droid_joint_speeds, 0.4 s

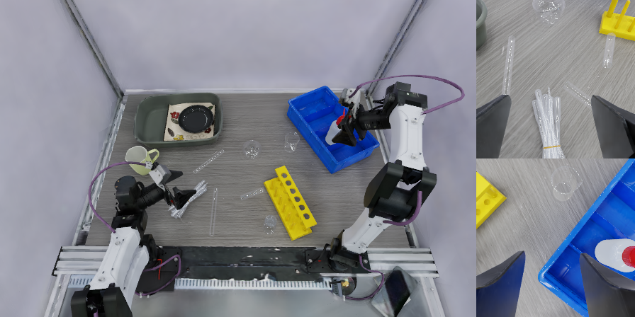R joints -19 101 99 -79 -52 -79, 361 -307 226, 35 71 -61, 91 -42 3, 55. L joints 6 37 8 13 56 11, 225 190 131, 62 -77 -15, -78 -63 4, 80. Camera -171 -10 951, 51 3 -86, 1 -100 -2

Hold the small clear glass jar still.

[0.20, -0.44, -0.50, 0.22, 0.09, 0.26, 0.36, -0.32, 0.31, 0.01, 0.27, 0.04, 0.03, 0.07]
